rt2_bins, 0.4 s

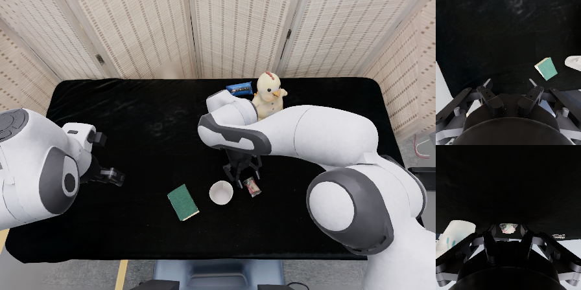R 449 -101 18, -66 -37 -66, 49 -87 0, 61. L 384 323 209, 0 0 -100, -8 -100 0, 85. Camera 225 -7 843, 40 2 -92, 3 -100 -1

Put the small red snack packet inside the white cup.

0 129 127 128 127 129 128 159 128 128 128 128 128 128 0
